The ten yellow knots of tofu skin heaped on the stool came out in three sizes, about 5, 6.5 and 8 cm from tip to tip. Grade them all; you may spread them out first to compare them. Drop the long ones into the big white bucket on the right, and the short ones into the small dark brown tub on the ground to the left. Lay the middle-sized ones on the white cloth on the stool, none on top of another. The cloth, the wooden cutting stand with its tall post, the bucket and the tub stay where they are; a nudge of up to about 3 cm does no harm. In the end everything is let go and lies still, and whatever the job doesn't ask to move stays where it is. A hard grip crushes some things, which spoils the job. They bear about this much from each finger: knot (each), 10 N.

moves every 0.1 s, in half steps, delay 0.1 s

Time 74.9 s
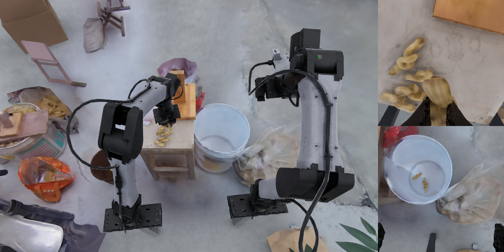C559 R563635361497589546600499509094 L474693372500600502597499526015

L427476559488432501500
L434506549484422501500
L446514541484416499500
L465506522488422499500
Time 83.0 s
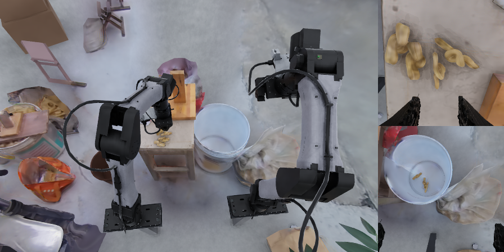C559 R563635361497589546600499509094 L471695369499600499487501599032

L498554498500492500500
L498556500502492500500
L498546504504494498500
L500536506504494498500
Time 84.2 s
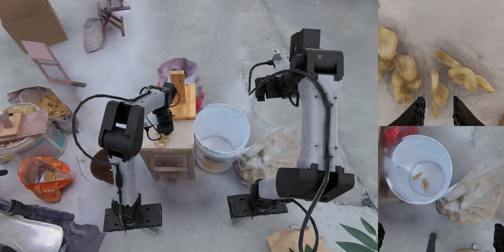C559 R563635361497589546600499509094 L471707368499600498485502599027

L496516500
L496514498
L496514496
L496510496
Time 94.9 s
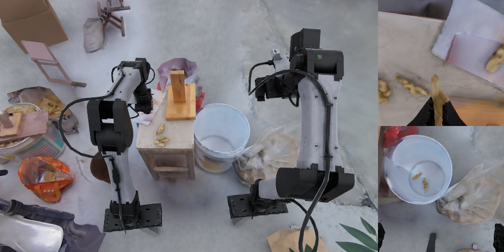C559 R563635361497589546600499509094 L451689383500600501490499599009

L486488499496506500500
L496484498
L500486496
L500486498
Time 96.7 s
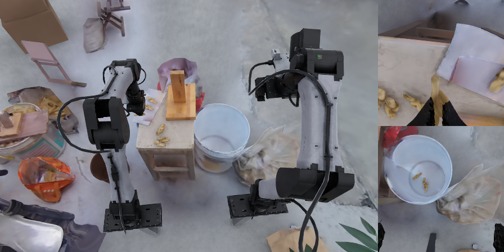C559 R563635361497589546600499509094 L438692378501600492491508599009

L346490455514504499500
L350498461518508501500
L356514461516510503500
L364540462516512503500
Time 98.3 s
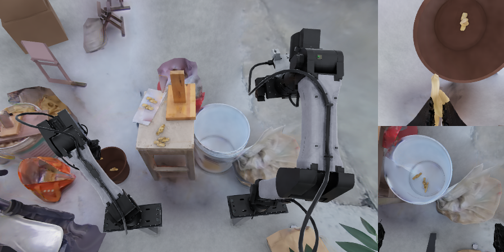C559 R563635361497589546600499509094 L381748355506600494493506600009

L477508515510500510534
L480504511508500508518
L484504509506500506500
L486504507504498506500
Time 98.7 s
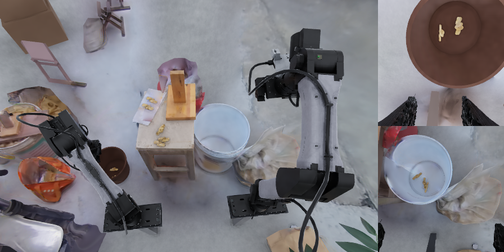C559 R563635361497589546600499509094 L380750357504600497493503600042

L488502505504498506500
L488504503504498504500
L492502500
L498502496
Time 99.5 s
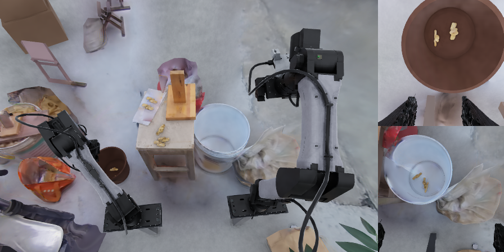C559 R563635361497589546600499509094 L377750358501600500492500600042

L504500498
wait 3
L506480500
L512460499
L528410501
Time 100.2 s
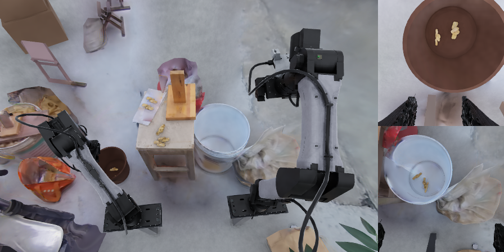C559 R563635361497589546600499509094 L378750357502600499492501600042

L538356506
L555310517504500506500
L569294523506500506500
L595312510
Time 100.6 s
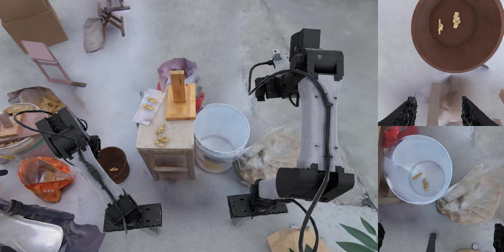C559 R563635361497589546600499509094 L384733358501600499494501600042

L614334493496498498500
L633356484492496494500
L643364481492496496500
L653376481494494496500
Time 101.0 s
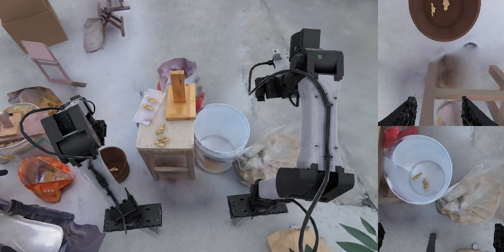C559 R563635361497589546600499509094 L401709361500600501498499600042

L659386479494492496500
L665406478494490498500
L667420480494490498500
L667438484496488498500
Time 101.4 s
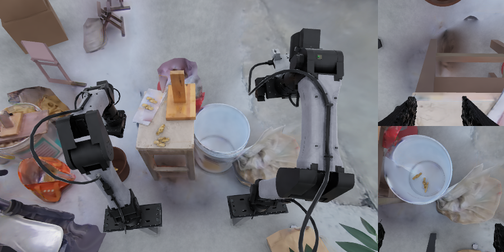C559 R563635361497589546600499509094 L428695362500600500503500600042

L664448488500486500500
L644464495504484500500
L628476500506484500500
L594494504506484500500
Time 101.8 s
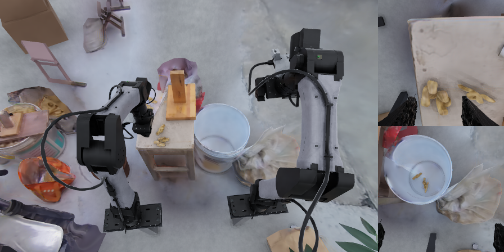C559 R563635361497589546600499509094 L455693360500600496506504600042

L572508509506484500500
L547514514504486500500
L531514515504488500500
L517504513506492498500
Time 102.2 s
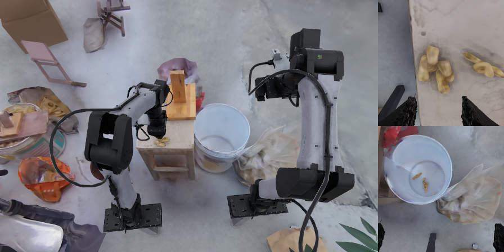C559 R563635361497589546600499509094 L466695359499600496502504600042

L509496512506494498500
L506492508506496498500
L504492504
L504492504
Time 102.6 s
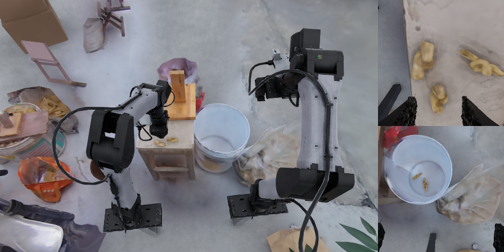C559 R563635361497589546600499509094 L467696361500600497500503600042

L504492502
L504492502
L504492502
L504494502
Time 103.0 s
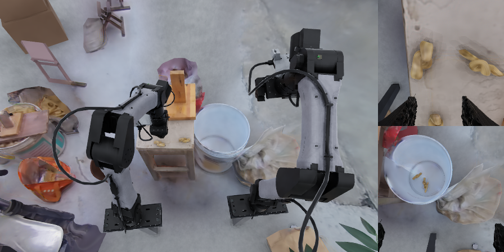C559 R563635361497589546600499509094 L467696361500600498499502600042

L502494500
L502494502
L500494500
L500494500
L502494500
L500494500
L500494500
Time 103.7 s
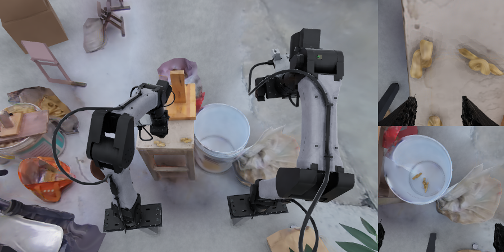C559 R563635361497589546600499509094 L468696361500600498499502600042

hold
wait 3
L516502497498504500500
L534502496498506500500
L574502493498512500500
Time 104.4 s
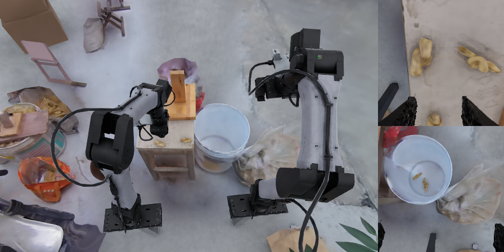C559 R563635361497589546600499509094 L469695361500600499500501600042

L604502493498512500500
L612502497498512500500
L602510495494510502500
L566518491490506504500
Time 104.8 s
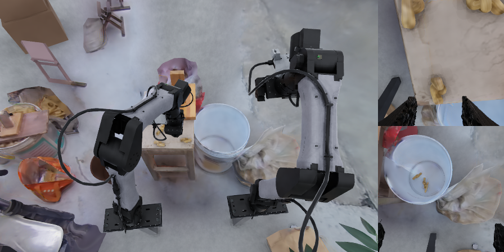C559 R563635361497589546600499509094 L485693360502600503510497599042

L540518490490504506500
L516518491490500506500
L504516496490500506500
L498518496490498506500
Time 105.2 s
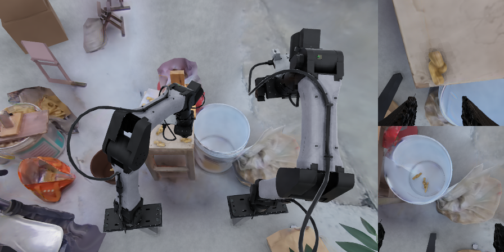C559 R563635361497589546600499509094 L493693359502600503514497599042

L496518498490498506500
L496518496490498506500
L496518496490498506500
L496516496492498504500
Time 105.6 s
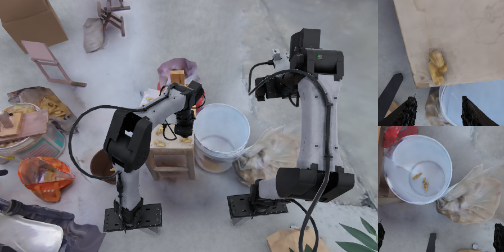C559 R563635361497589546600499509094 L493694359501600501514499599042

L496508496
hold
hold
hold
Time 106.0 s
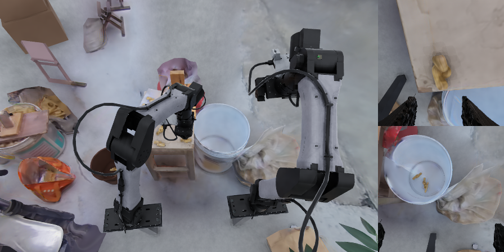C559 R563635361497589546600499509094 L492695359500600498513502599042

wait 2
L500516502
L498528502500498500500
L498544502
L498552502502496500500
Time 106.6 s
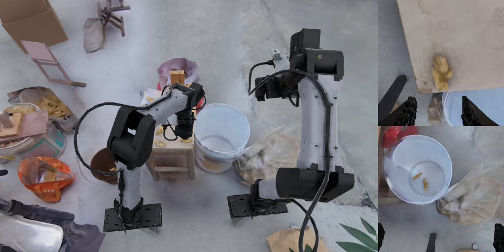C559 R563635361497589546600499509094 L492696359499600498513502599042

L498554502
L500544506
L502536508504496498500
L502532508504498498500
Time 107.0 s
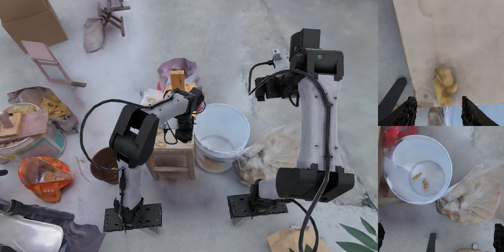C559 R563635361497589546600499509094 L492702358499600497512504599042

L500532506
L498532502
L498528502
L498526502
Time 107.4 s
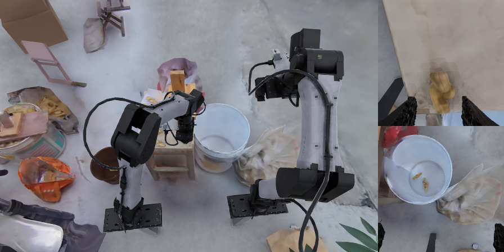C559 R563635361497589546600499509094 L492705358499600497511503599042

L498526502
L496524502
L496520502
L496516502
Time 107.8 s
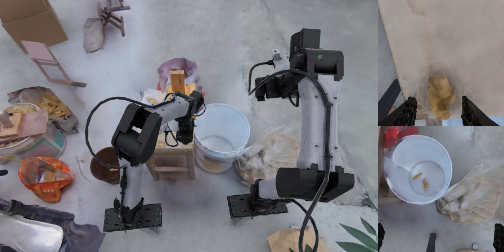C559 R563635361497589546600499509094 L493707359499600497512503599042

L496514500
L496514500
L496514500
L496510500
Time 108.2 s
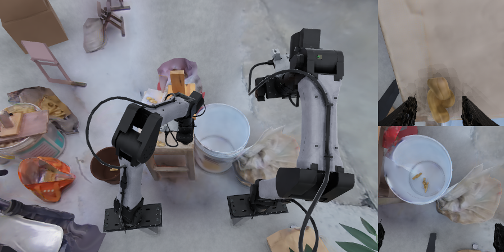C559 R563635361497589546600499509094 L493708358499600497512503599042

L498506502
L498502502
hold
hold
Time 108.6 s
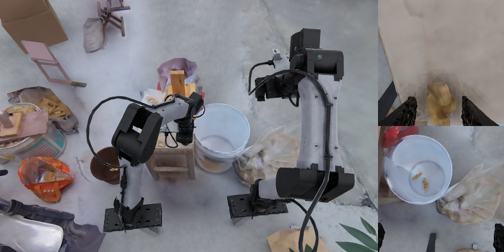C559 R563635361497589546600499509094 L492709359500600498511502599042

hold
hold
L498500500500498500469
L498500500500498500469
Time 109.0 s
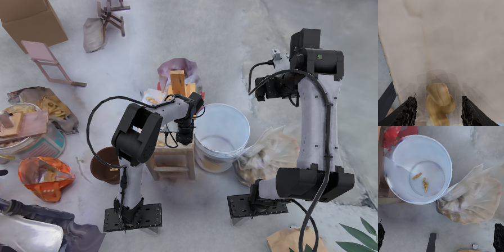C559 R563635361497589546600499509094 L492709359500600498511502599035

L500498500500498500484
hold
hold
hold
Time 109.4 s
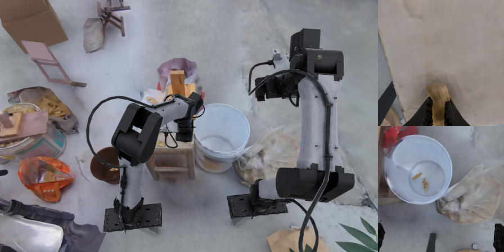C559 R563635361497589546600499509094 L492709359500600498511502599012

L500480500
L500462500
L498422502
L496382508
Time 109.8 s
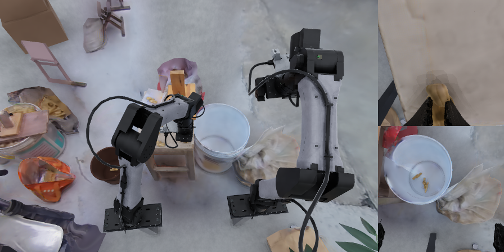C559 R563635361497589546600499509094 L492708358499600497510503599012

L475366527
L450364538
L430402539
L424438536498506502500
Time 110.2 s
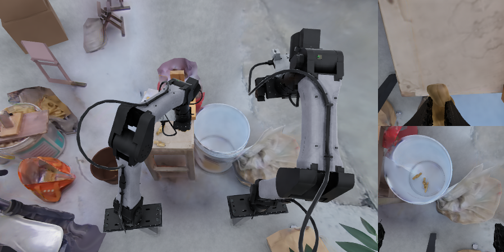C559 R563635361497589546600499509094 L489693366501600500507500600012

L445468519496510502500
L464480512496512502500
L486486505496512500500
L496490502496512500500
